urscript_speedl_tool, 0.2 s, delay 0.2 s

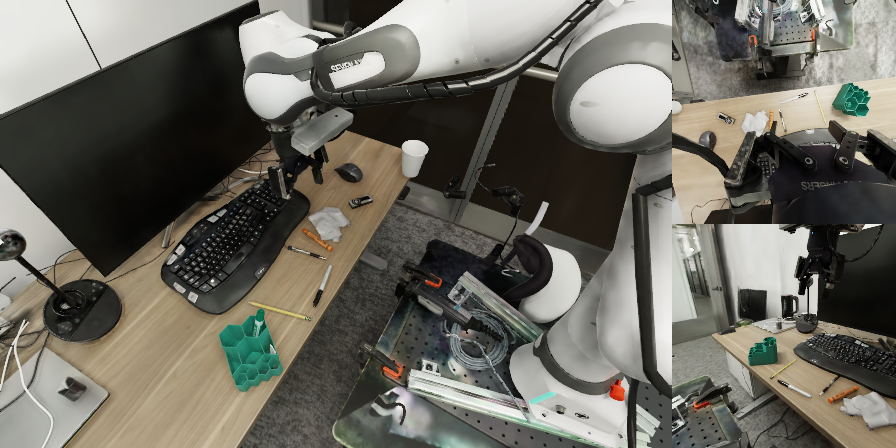R -64 540 552, 16 97 -16, -58 -4 -81, 88. Camera 837, 0 76 65, 100 0 0

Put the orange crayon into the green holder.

speedl(in_tool([-0.166, -0.104, 0.181, 0.01, 0.11, 0.13]), a=5)
rq_move(0)
